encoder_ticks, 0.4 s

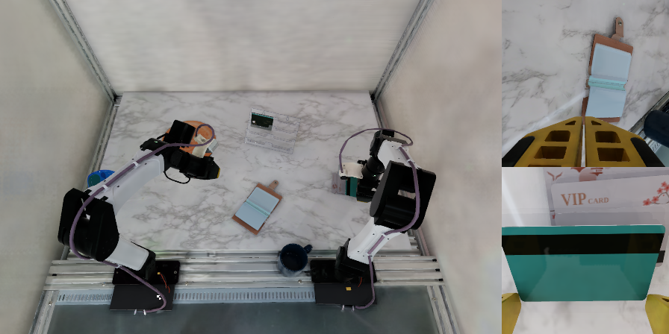R joints -19 99 64 -55 0 -98, 280 -406 45, 0 0 -100, 98 -21 0, 84. L joints -22 86 63 -43 31 -11, 274 91 142, 11 -62 -78, -36 -75 55, 0. Camera -173 -10 954, 51 -1 -86, -1 -100 1
1835,3174,2778,1425,2044,929,84,1796,3021,2763,1556,2402,1922,0

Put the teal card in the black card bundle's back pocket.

1983,3081,2730,1380,2049,938,82,1796,3021,2763,1556,2402,1922,0
